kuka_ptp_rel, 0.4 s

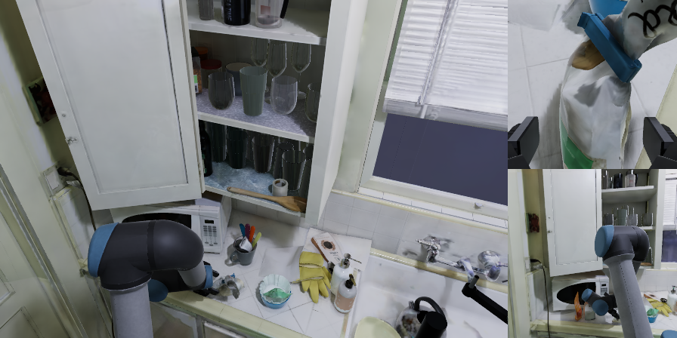R joints -190 -64 128 -152 -140 93, 433 -132 56, -16 -75 -64, -98 20 1, 72. Camera -410 -16 1192, 78 -24 -58, -30 -96 1

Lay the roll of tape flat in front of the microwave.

PTP_REL {A1 0.89, A2 -8.76, A3 1.46, A4 3.29, A5 -0.01, A6 -4.91}
GRIP(72.1)
